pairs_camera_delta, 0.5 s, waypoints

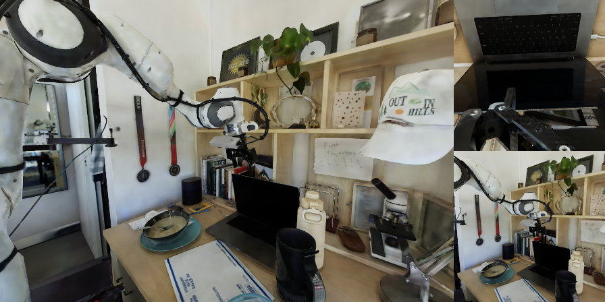R 74 81 734, 21 92 34, -71 -10 69, 88. Camera 483, 0 -99 -12

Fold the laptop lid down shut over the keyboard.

position x=+21 y=-1 z=+22 rotation rx=+0.7 ry=-2.1 rz=-2.4
